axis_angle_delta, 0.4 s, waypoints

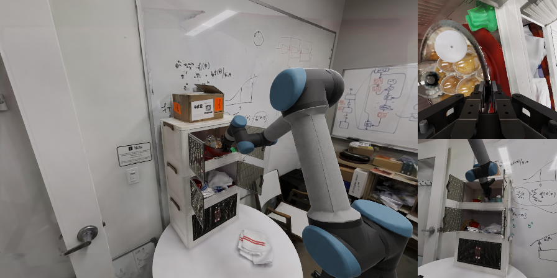R 746 -24 627, 64 -12 -76, -75 14 -65, 9. Camera -73 581 1016, 82 -49 -30, -52 -85 -1

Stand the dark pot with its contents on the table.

position: -4.6 1.5 5.3; rotation: -0.35 0.94 -0.01 0.6; gripper: 0.0
